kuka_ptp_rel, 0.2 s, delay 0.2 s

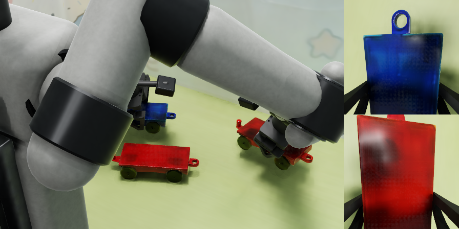R joints -45 45 -63 -83 5 22 -33, 520 -202 64, 33 23 -91, 94 -18 30, 77. L joints -29 40 -54 -109 4 62 -20, 457 120 59, 35 -10 -93, -86 -42 -28, 76. Camera -364 -460 792, 69 42 -59, 52 -86 0

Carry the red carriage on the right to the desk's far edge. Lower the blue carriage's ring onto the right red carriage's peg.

R: PTP_REL {A1 1.49, A2 -8.20, A3 8.92, A4 12.56, A5 -9.86, A6 -9.19, A7 -3.69}
R: GRIP(70.7)
L: PTP_REL {A1 -3.27, A2 -7.09, A3 -0.89, A4 10.62, A5 -5.28, A6 -8.38, A7 -6.43}
L: GRIP(70.2)
